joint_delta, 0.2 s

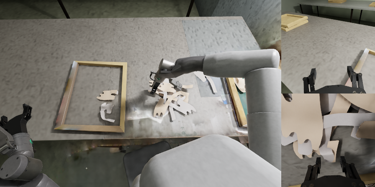R joints 101 26 -129 -79 -91 -43 -17, 491 -124 46, 11 18 -98, -85 52 0, 44. L joints 5 25 -36 -131 -41 61 16, 440 492 298, 90 36 -25, 37 -93 0, 72. Camera 131 74 791, 43 -14 -89, -31 -95 0

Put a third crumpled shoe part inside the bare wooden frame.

R482496510511487495502456
